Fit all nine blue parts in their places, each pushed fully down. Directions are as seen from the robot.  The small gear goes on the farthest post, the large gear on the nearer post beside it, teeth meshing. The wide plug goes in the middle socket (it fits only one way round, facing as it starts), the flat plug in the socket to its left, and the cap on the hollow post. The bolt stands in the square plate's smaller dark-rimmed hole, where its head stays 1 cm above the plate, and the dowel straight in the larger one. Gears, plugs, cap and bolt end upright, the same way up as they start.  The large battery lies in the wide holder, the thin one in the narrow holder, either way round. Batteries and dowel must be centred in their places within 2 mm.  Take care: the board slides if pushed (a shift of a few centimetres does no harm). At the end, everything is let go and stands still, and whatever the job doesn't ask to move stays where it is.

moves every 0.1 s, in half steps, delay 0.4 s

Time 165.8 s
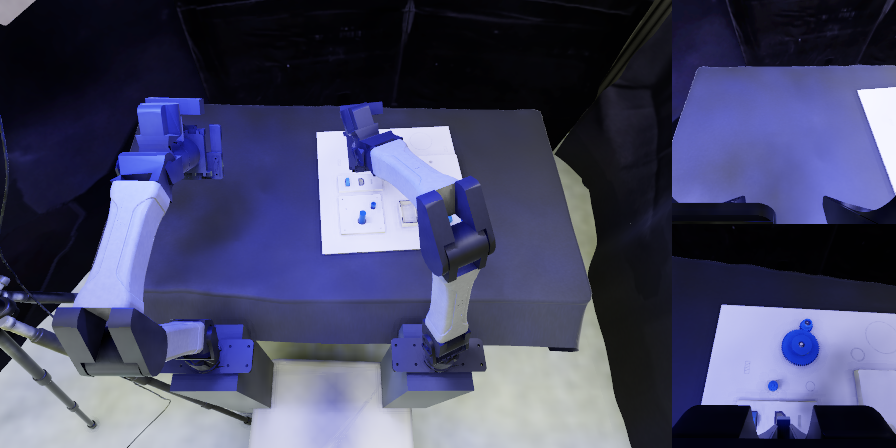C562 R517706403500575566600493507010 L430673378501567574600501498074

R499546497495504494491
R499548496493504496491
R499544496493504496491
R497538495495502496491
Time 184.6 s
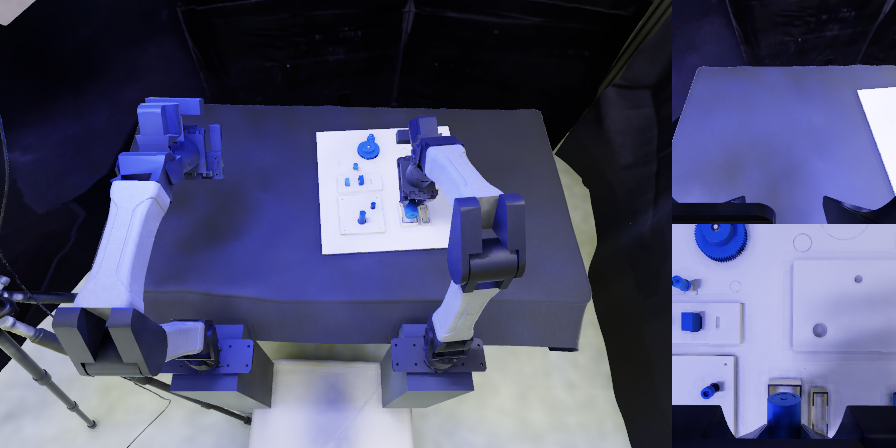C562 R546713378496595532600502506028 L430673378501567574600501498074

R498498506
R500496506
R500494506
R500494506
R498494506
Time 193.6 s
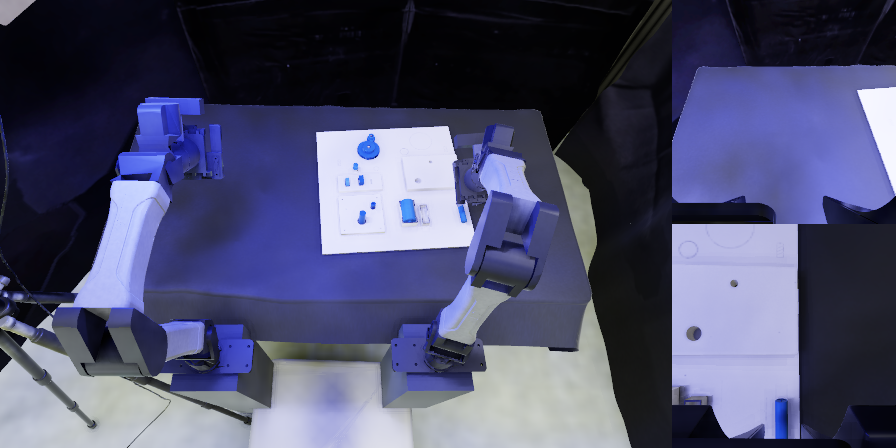C562 R581716381502591542600496505034 L430673378501567574600501498074

hold
hold
hold
R499508496495502503500
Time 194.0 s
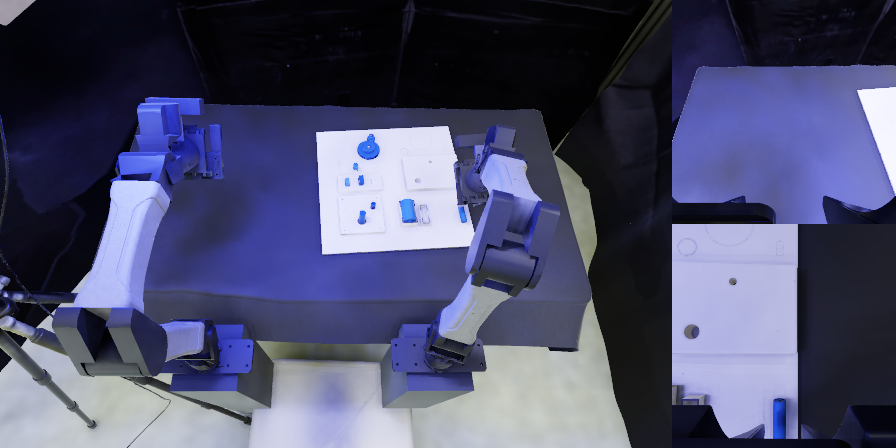C562 R581716380501591542600496506034 L430673378501567574600501498074

R497518495493502502500
R497518495493502502500
R497516495493500502500
R499512496495502503500
R499514496493502502500
R497514495493500502500
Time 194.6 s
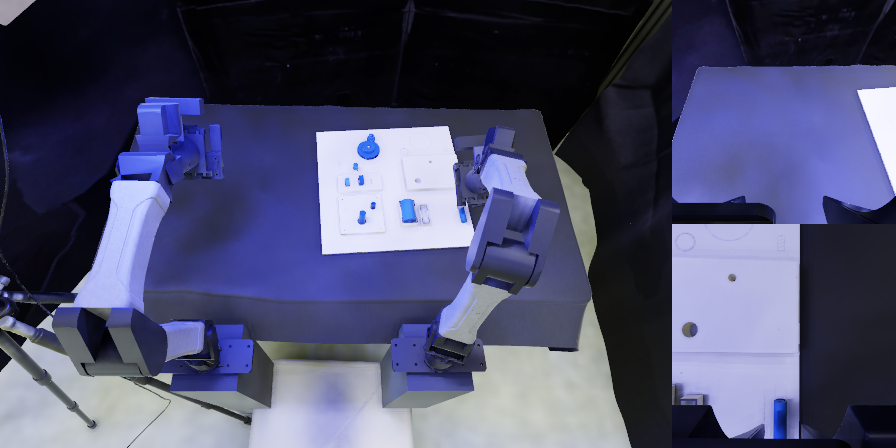C562 R581718380500592540600497507034 L430673378501567574600501498074

R497514495493500502500
R499512496
R499506497
hold
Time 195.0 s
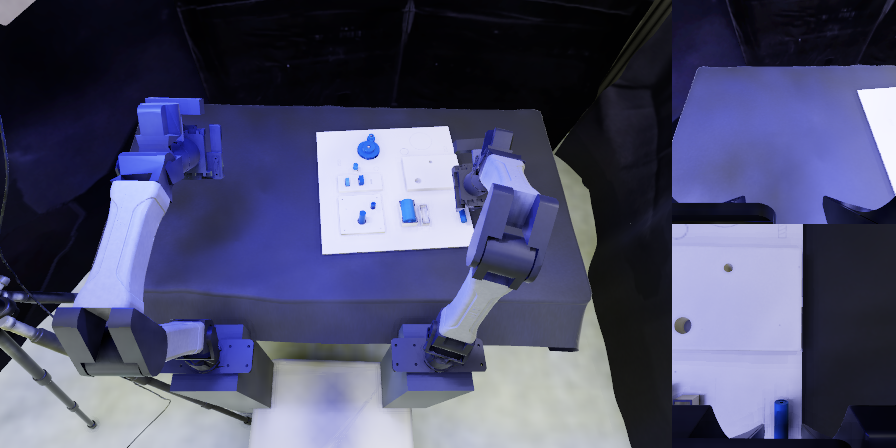C562 R581721379499593537600498507034 L430673378501567574600501498074

hold
hold
R500500500497502501465
R500500500500502500465
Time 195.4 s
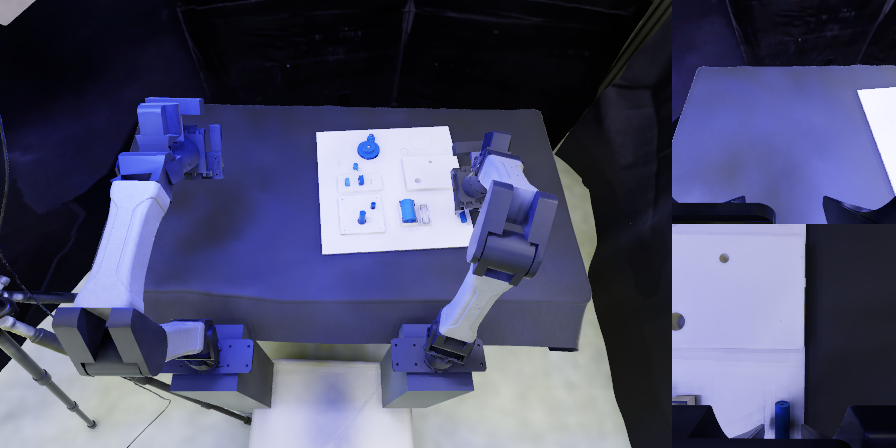C562 R581723379498594535600499507034 L430673378501567574600501498074

R500500500500502500480
R500498500500502500489
R500498500500500500489
R500498500500500500489
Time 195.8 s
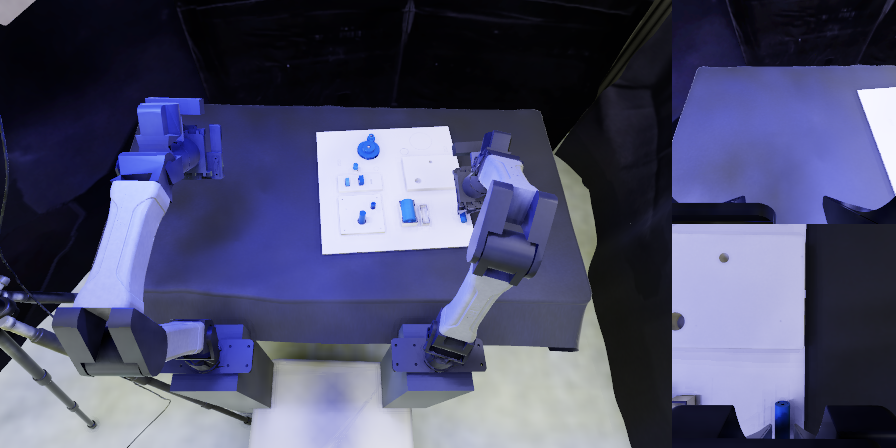C562 R581723379498594535600499507016 L430673378501567574600501498074

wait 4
R501470503503500499490
R503442505507500498490
R498404506509500497490
R494370506510500495490
R464386501501502496490
R433420494489502496490
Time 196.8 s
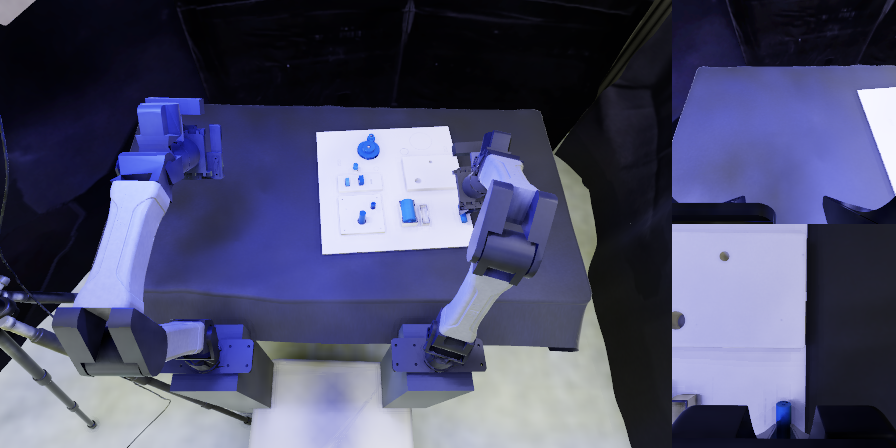C562 R581723379498594534600500507011 L430673378501567574600501498074

R422464480479502500490
R415502469471502499490
R427520473469506499490
R435530480472508495490
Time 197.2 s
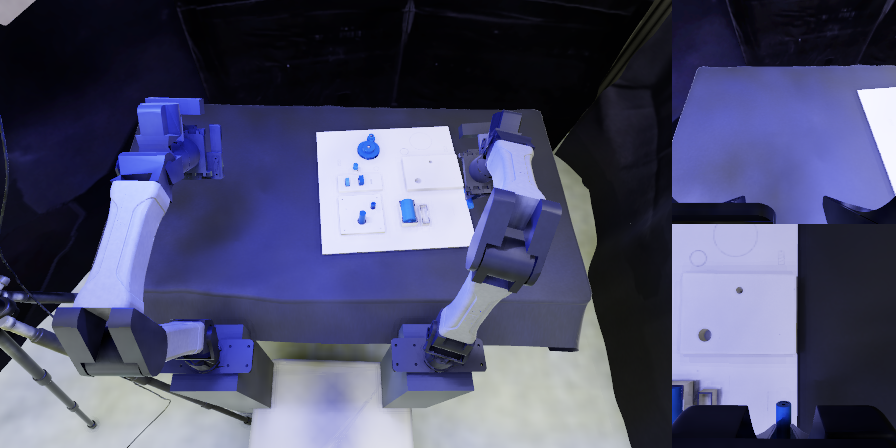C562 R580708382499593538600499506011 L430673378501567574600501498074

R450524485478508495490
R461520490487508494490
R472518495494508494490
R475520501496506492490
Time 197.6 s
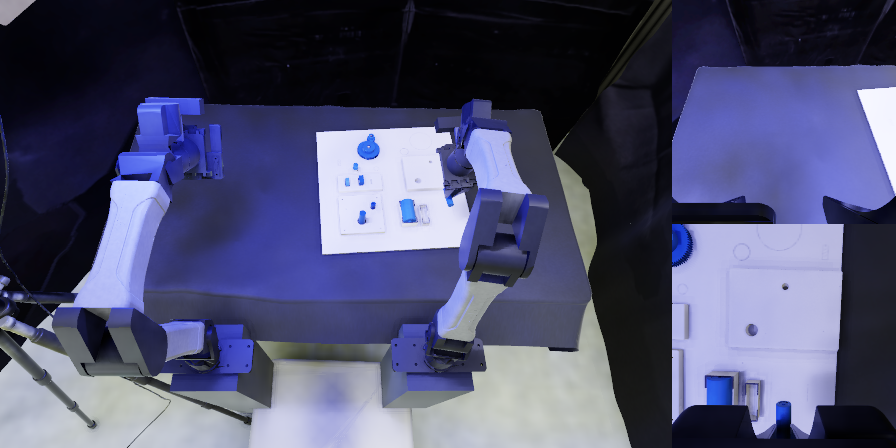C562 R566707380496596527600502509011 L430673378501567574600501498074

R477522501498504493490
R483522501498502493490
R491524501500502494490
R497528501500502494490
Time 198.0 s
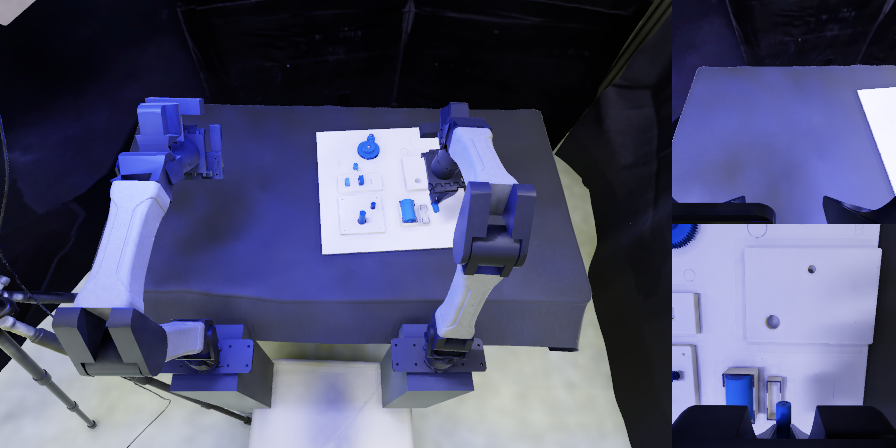C562 R559710378496598519600502507011 L430673378501567574600501498074

R499532502500502494490
R498534506502502494490
R498534508504500495490
R500528508504500493490
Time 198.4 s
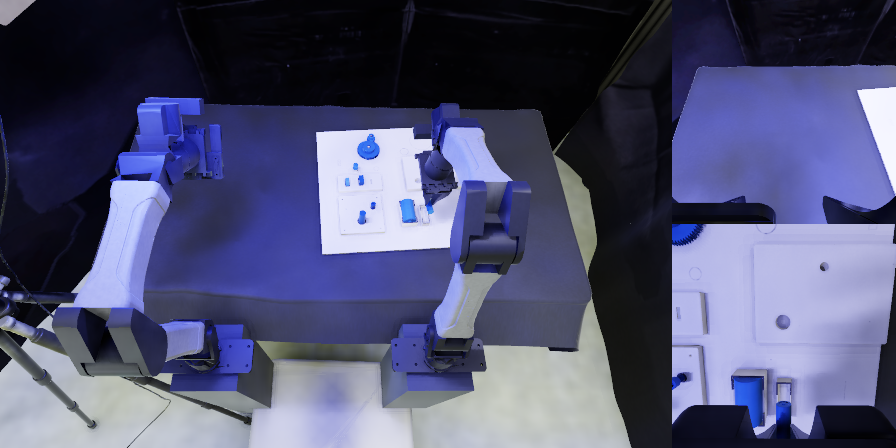C562 R556711378497598518600502506011 L430673378501567574600501498074

R500522508504500493490
R499518510504500493490
R498516508504500495490
R498516506504500495490
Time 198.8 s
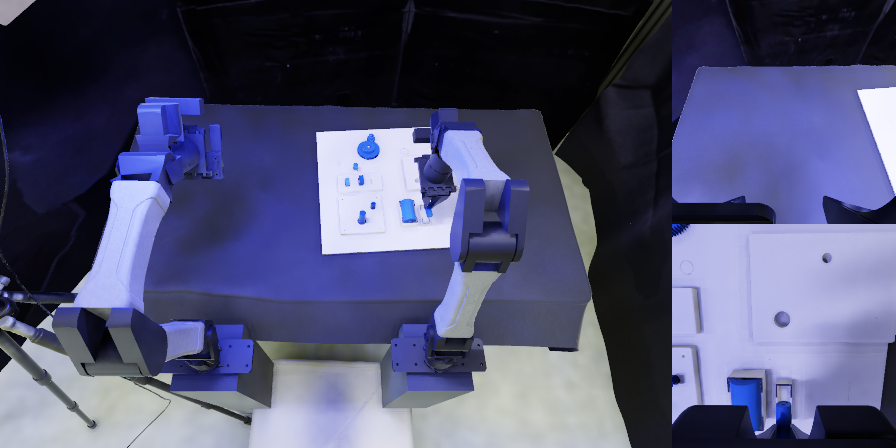C562 R556714377497599517600502505011 L430673378501567574600501498074

R498516506502500494490
R498512506
R500506506
R501502504
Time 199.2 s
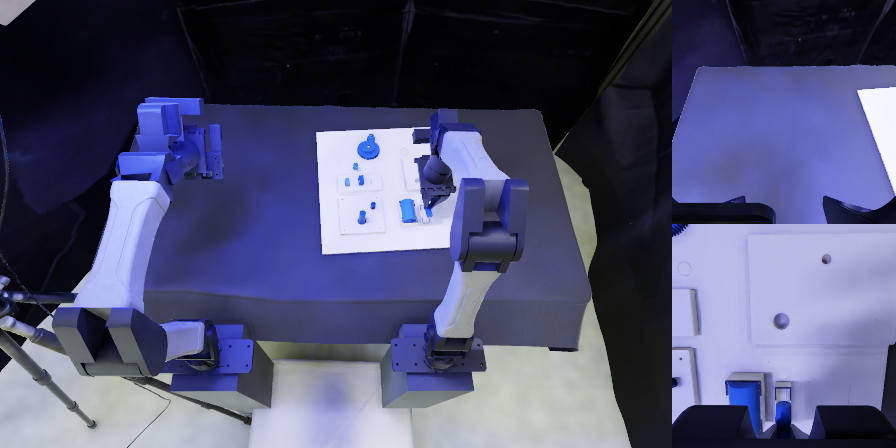C562 R557715378497598517600502505011 L430673378501567574600501498074

hold
hold
hold
hold
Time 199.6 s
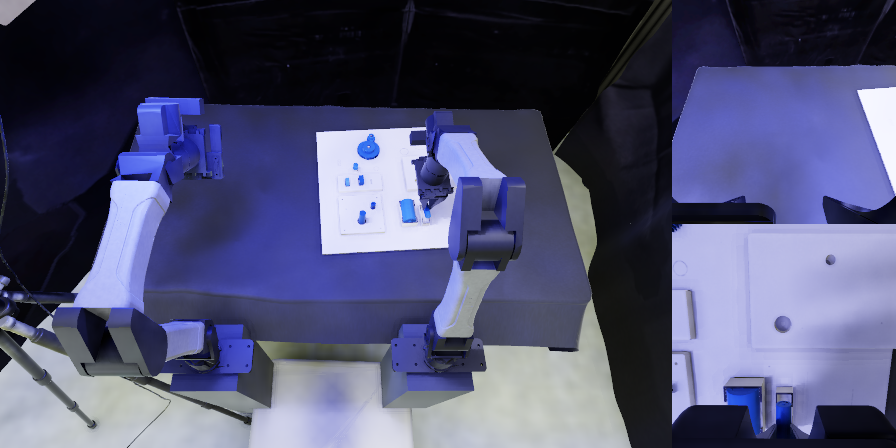C562 R556716378499598518600500506011 L430673378501567574600501498074

R501500496
hold
hold
hold
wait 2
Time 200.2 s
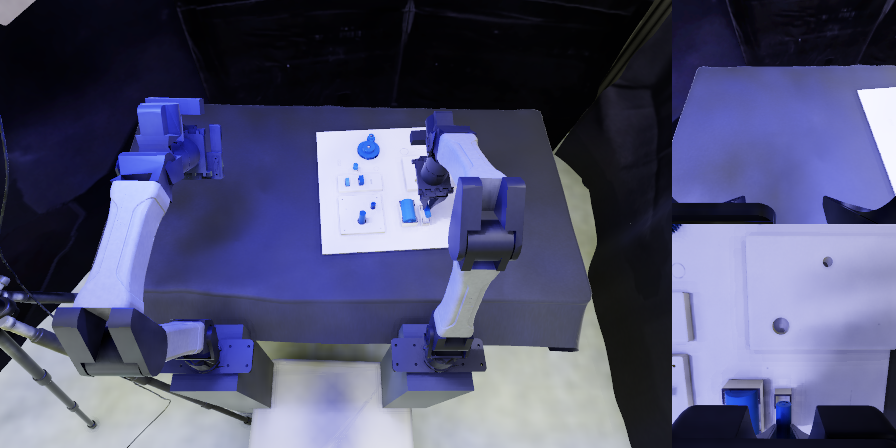C562 R556717379500598518600499505011 L430673378501567574600501498074

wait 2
R501506496497500501490
R501512496
R501512496496500501490
R499516496496500501490
R499518497493500502490
R499522497493500502490
R499522497493500502490
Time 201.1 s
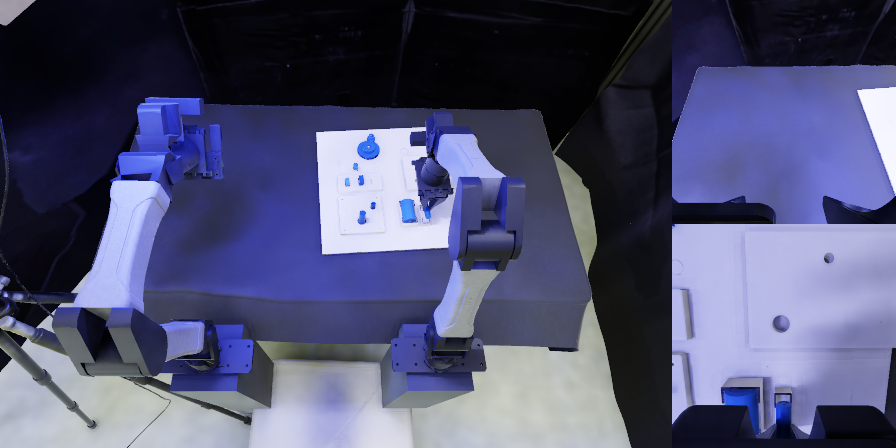C562 R556717378500598517600499505011 L430673378501567574600501498074

R498514499
R498508499
R499506502
R499506502
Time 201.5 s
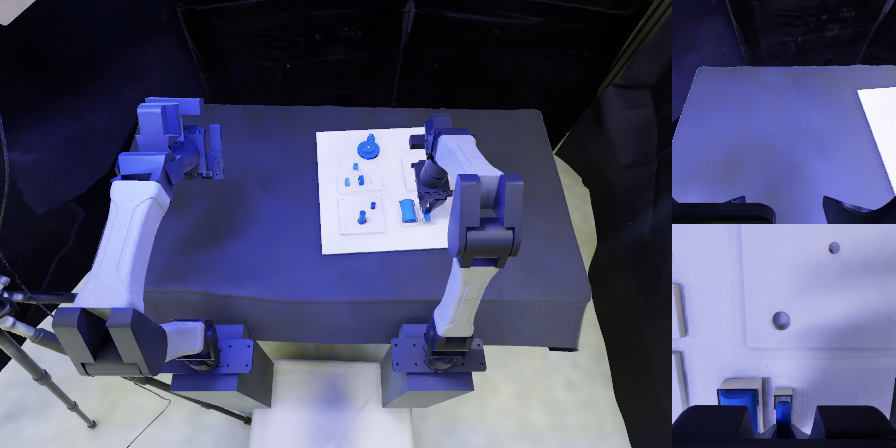C562 R556719377500599515600499505011 L430673378501567574600501498074

R497506501
R497506501
R497504501
hold
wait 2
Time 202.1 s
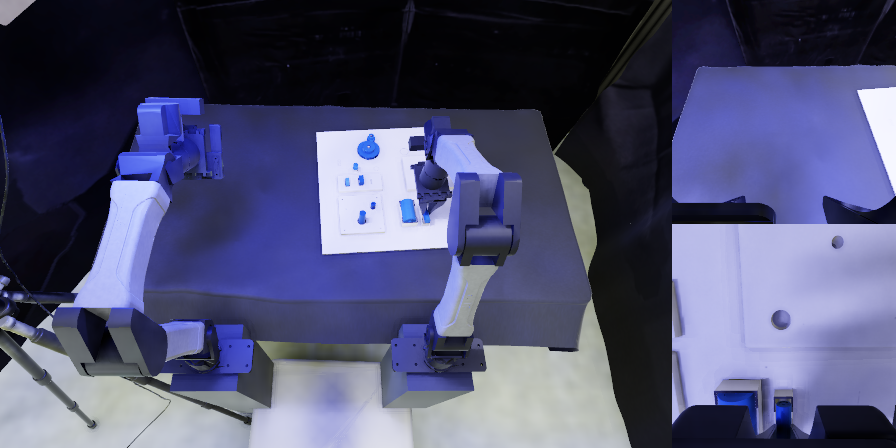C562 R556720377500599513600499505011 L430673378501567574600501498074

hold
R500500515506500500490
R499498525510498501490
R499498525510498501490
R498498527512500502490
R497496529513498500490
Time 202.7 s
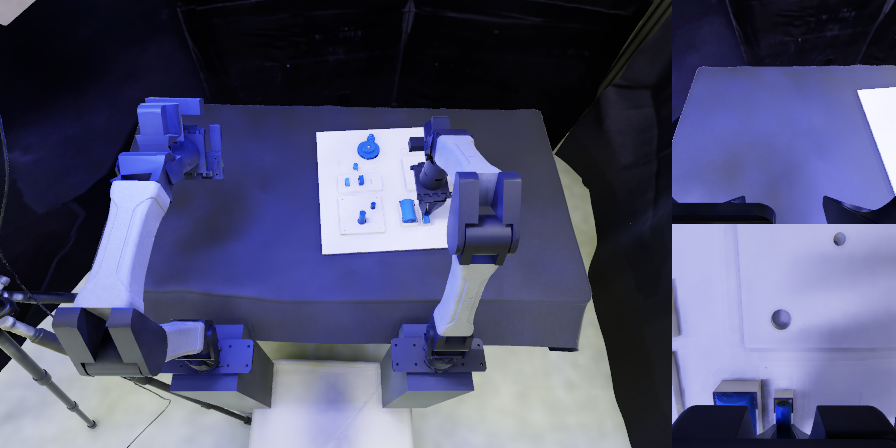C562 R556721377500599513600500505011 L430673378501567574600501498074

R499496531513498500490
R499496529513500500490
R499496529513500500490
R501500525520500502490
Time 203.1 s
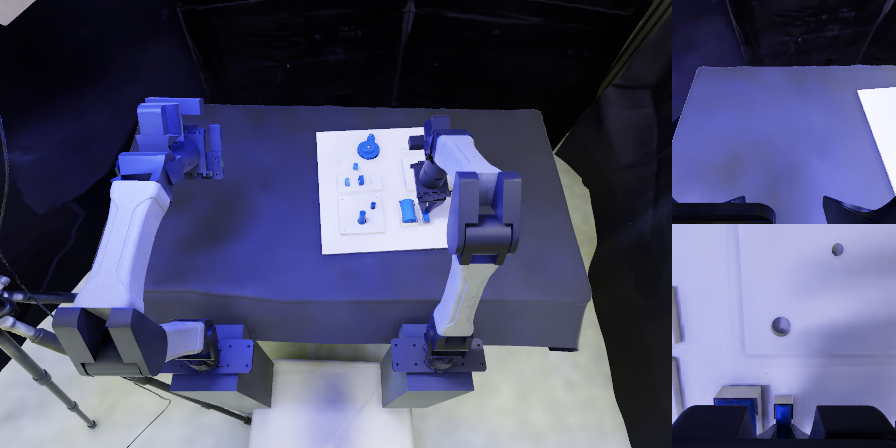C562 R556721378500599515600500505011 L430673378501567574600501498074

R500504521527500502490
R500500521527500502490
R498496518529500501490
R500500515529500503490
R500500515527500502490
R498500514518498502490
R498500514512498502490
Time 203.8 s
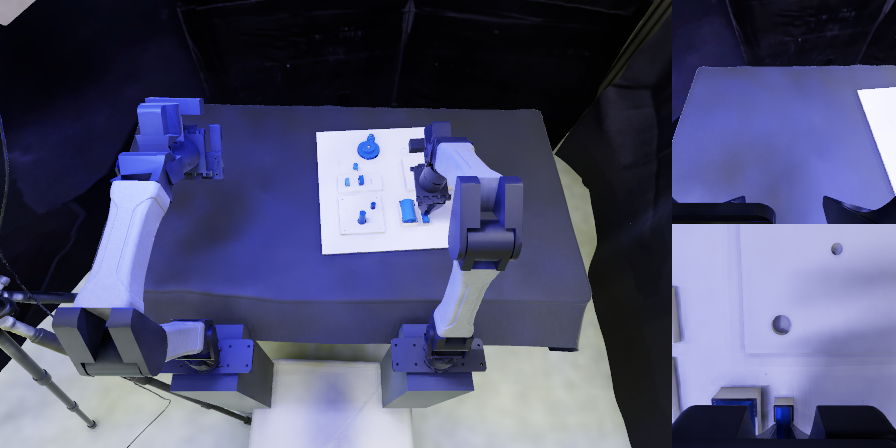C562 R556722378500598521600499505011 L430673378501567574600501498074

R498500514510500503490
R498500514508500502490
R498500514508500502490
R498500514508498502490
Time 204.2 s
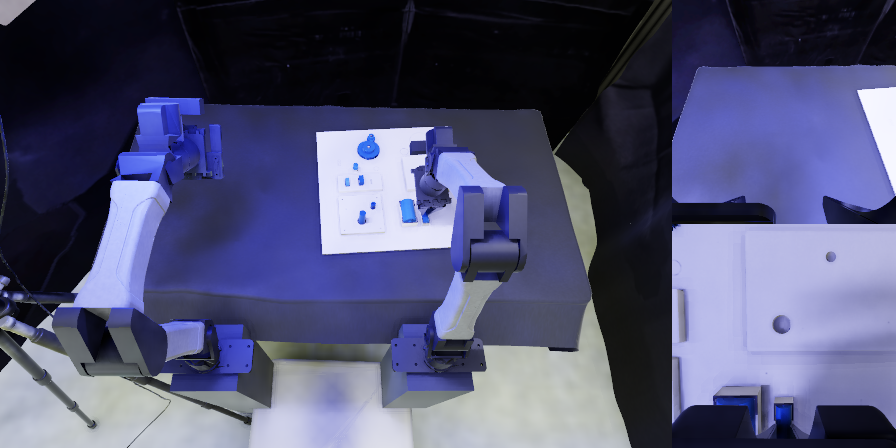C562 R556722378500596529600499505011 L430673378501567574600501498074

R500500515508498502490
R500500515508500502490
R500492506504500501514
R500486500500500500512
R499456502504500501512
R497428503508500502500
R497386503520500502528
R495352503533498502528
R489342495542498505515
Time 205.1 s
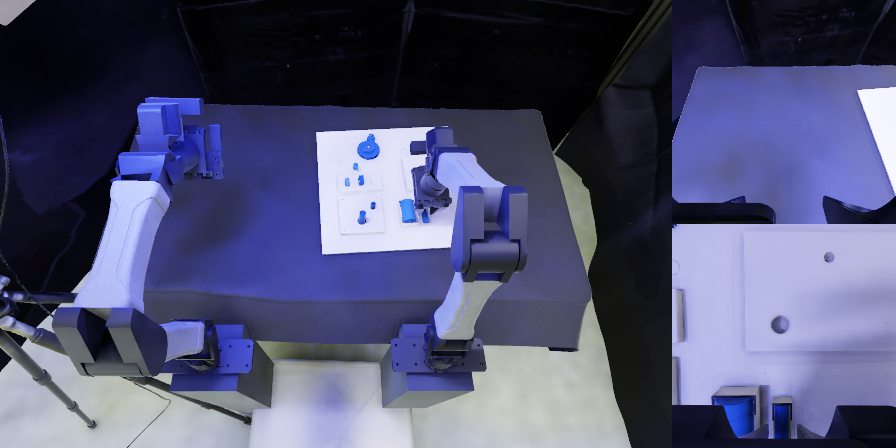C562 R557722378500596529600498505024 L430673378501567574600501498074

R485350489544496505500
R472376475542496507500
R462398459537494507500
R446422445533494508500
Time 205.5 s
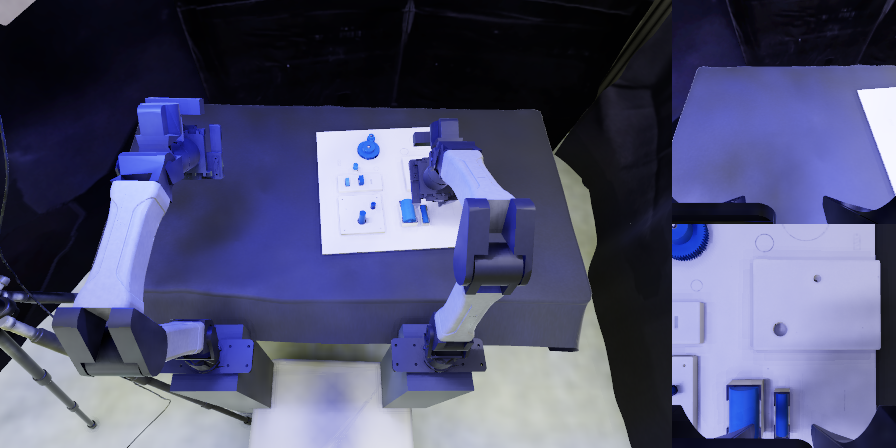C562 R557711379500593538600498505052 L430673378501567574600501498074

R435432446531496508500
R440456456523500507500
R456478467515504505500
R476496476510508503500
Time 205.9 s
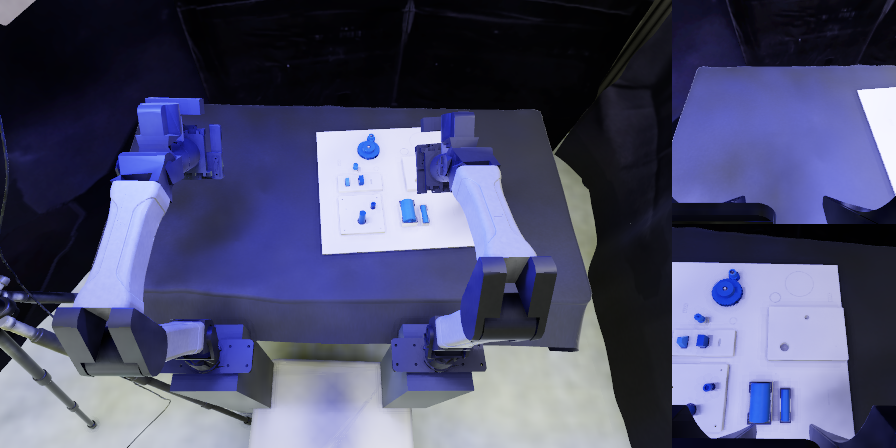C562 R554691376498581558600498507050 L430673378501567574600501498074

R492500485506510502500
R500500494504508499500
R504496501503508499500
R504502501501506498500
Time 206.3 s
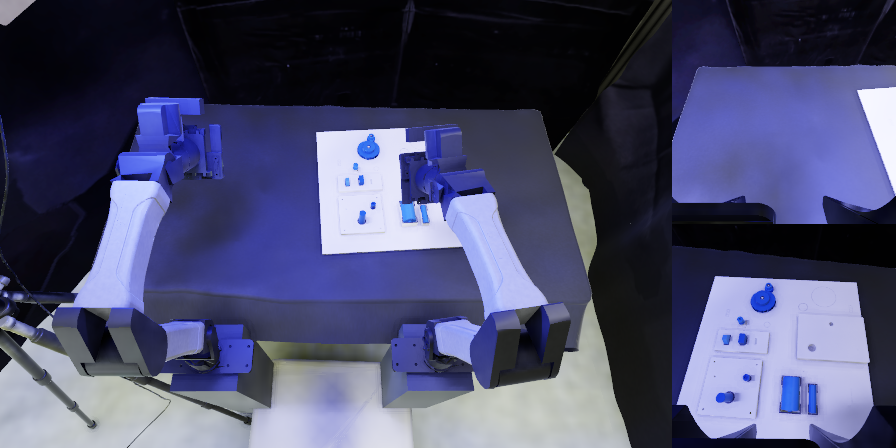C562 R543686369491575565599501512050 L430673378501567574600501498074

R502508501
R501514503497504497500
R501516503495504496500
R502514501495504496500
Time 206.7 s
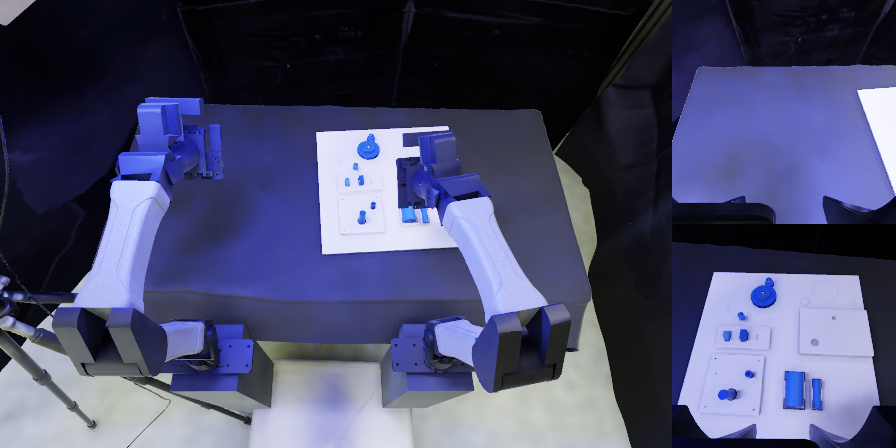C562 R542688368492576565599502510050 L430673378501567574600501498074

R502506501
R503498499
R503496499
R503494499
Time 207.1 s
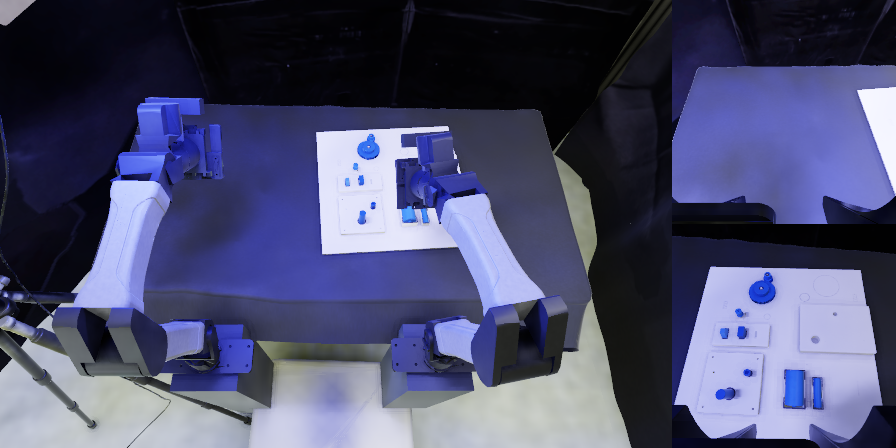C562 R542691368493578563600501510050 L430673378501567574600501498074

R503496499
R503496499
R503496499
R503496499
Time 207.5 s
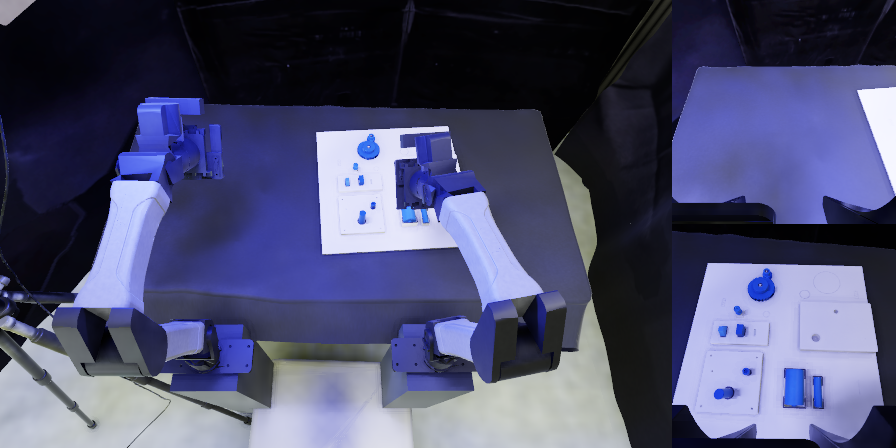C562 R542691368493578562600501509050 L430673378501567574600501498074

R503496499
R501496498
R501496498
R501496498
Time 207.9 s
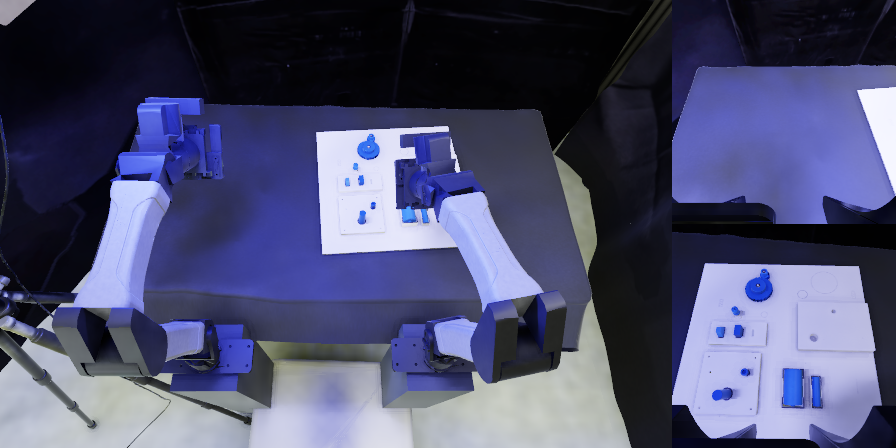C562 R543691368495578562600500508050 L430673378501567574600501498074

R501496498
R501496498
hold
hold
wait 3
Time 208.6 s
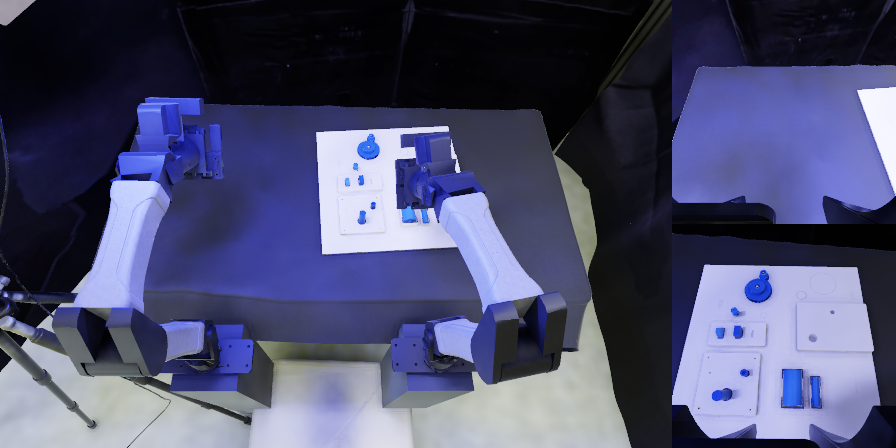C562 R543691368495578563600500508050 L430673378501567574600501498074

hold
hold
hold
hold
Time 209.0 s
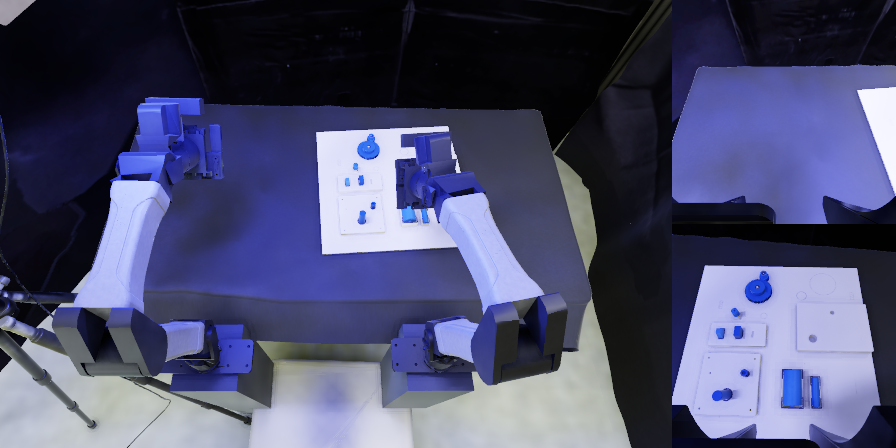C562 R543691368495578563600500508050 L430673378501567574600501498074

hold
hold
hold
hold
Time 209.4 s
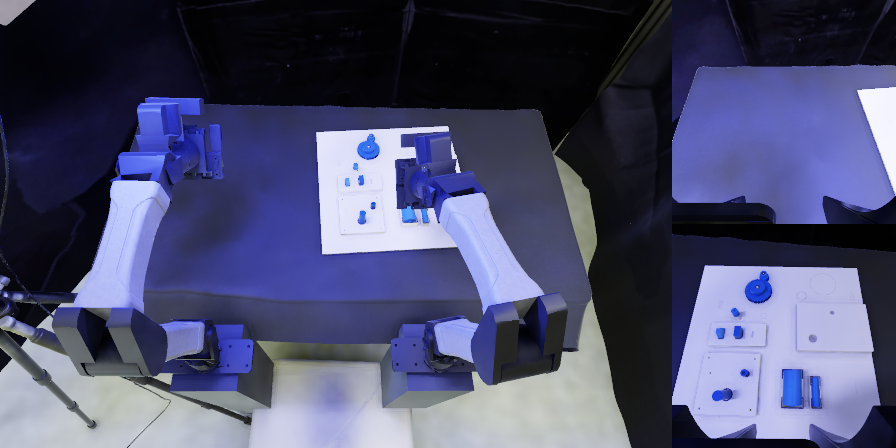C562 R543691368495578563600500508050 L430673378501567574600501498074

hold
